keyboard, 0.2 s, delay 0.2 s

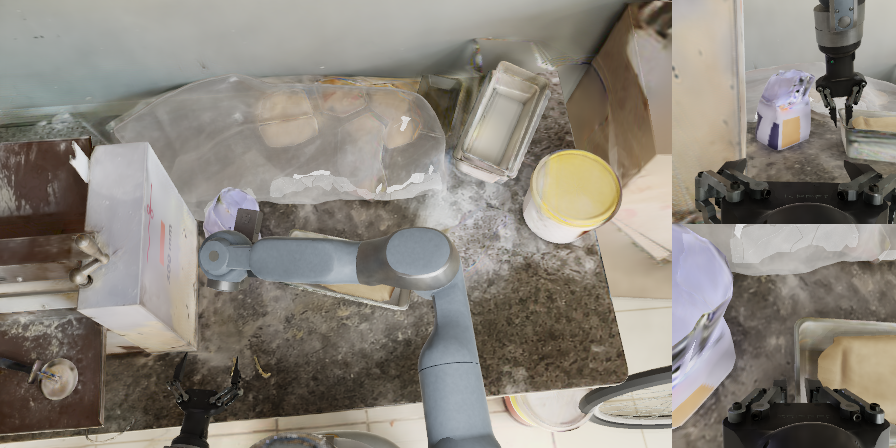R -132 1210 431, 24 92 31, 96 -18 -23, 20. L -266 1166 210, 9 24 97, 100 -2 -9, 103. Camera 1272, -1 92 39, 100 1 0

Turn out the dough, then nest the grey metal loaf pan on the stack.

R> f1 w1 x20
